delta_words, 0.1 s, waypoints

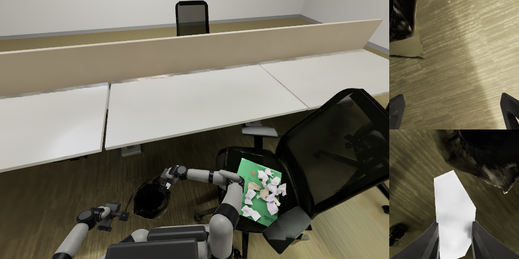R -167 1049 507, -13 99 10, -90 -16 41, 28. L -442 1007 264, 1 100 0, -11 0 -99, 89. Camera 1466, 0 73 68, 100 0 0

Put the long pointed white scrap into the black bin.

R left 49 down 27 near 6 tipaway 1 cw 1 tipleft 3 close 28 L right 1 down 2 tipaway 0
